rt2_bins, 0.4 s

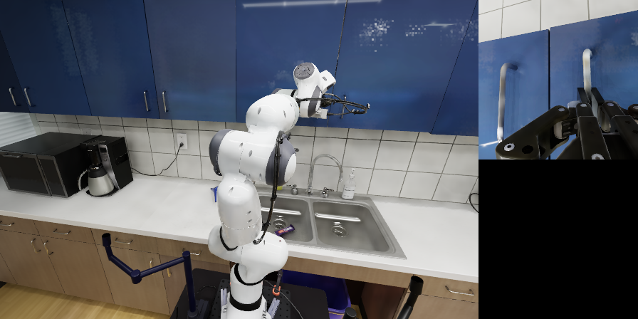R 587 -236 862, 82 -29 -49, 34 94 0, 9. Camera -556 -90 1069, 90 18 -40, 20 -98 0

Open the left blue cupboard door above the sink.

0 91 135 128 130 130 119 254
